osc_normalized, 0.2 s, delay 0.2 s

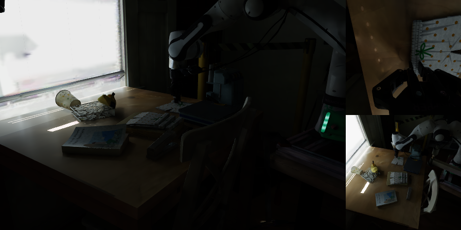R 714 175 21, 0 0 -100, -30 95 0, 19. Camera -438 1104 449, 75 -58 -33, -62 -79 0

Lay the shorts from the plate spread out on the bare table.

[-0.013, 0.000, 0.006, -0.007, 0.012, 0.000, 0.13]
